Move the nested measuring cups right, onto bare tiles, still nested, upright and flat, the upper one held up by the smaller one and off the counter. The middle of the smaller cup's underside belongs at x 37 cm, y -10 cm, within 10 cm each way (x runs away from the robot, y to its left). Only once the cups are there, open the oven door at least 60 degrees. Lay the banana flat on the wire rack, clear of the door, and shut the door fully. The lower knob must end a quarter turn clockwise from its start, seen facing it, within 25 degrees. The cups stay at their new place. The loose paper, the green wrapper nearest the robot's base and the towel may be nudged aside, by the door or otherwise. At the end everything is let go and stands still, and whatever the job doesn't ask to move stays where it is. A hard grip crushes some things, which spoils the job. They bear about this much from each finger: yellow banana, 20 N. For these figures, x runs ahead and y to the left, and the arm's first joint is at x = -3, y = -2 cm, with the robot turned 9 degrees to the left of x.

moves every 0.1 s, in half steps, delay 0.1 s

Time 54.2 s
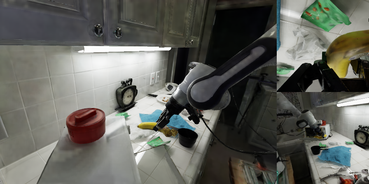C520 R523593384449585513472497404042e638477334

R521492350512496518500
R513492355511496519500
R507494357511496519500
R490496371510492521500
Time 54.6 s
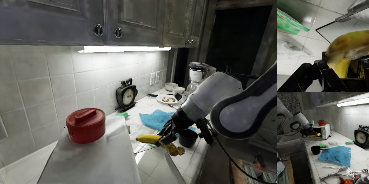C520 R521593363443581513474498403042e641477329

R474498384512490522500
R451504412510488521500
R430512432509488518500
R412516455509486518500
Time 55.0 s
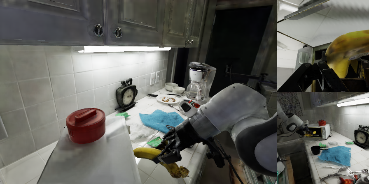C520 R516591343434575511481498402042e637477328

R396516471509486518500
R396518483507488514500
R397518484506490513500
R405514484505494511500
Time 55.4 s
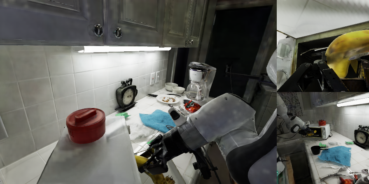C520 R502594337429570508487499401042e622479331

R412510484504496508500
R428508485506498506500
R442506490508498506500
R462510496508498506500
